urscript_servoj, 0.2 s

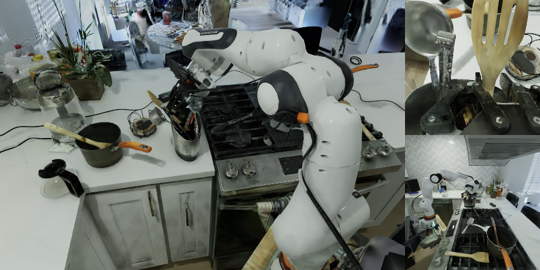R joints -25 14 2 -101 45 110 79, 643 -106 170, 28 61 -74, 87 -48 -7, 36. Camera 0 452 769, 49 -58 -65, -77 -64 0
servoj([-0.4394, 0.2407, 0.0336, -1.7571, 0.7791, 1.9175, 1.3719])
rq_move(151)

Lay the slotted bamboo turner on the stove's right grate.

servoj([-0.4445, 0.2228, 0.0371, -1.7765, 0.7896, 1.9222, 1.3577])
